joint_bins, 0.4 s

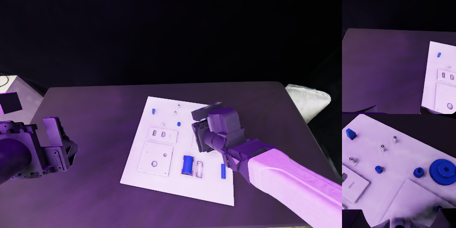R joints 16 101 57 -5 -1 -1, 398 -135 38, 63 19 -75, 29 -96 0, 33. L joints -1 72 72 -43 0 -1, 333 243 231, 73 -1 -68, -1 -100 0, 74. Camera 210 -1 554, 52 -5 -85, -9 -100 0

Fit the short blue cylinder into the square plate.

128 128 126 130 128 128 0 128 128 128 128 128 128 254
